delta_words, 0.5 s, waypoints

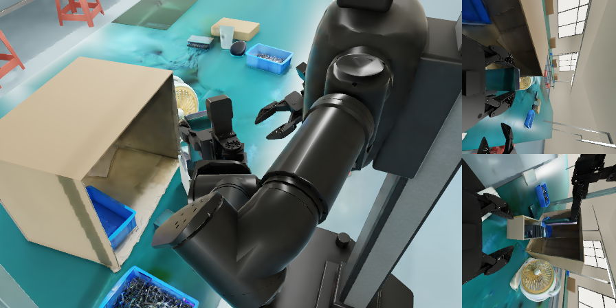R 98 708 854, -83 42 -36, -40 -1 92, 74. L -84 560 723, -37 20 91, 93 0 38, 64. Camera 872, 0 69 73, 100 0 0

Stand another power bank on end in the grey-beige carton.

R tipaway 0 open 1 L left 5 down 117 near 1 tipaway 0 close 21
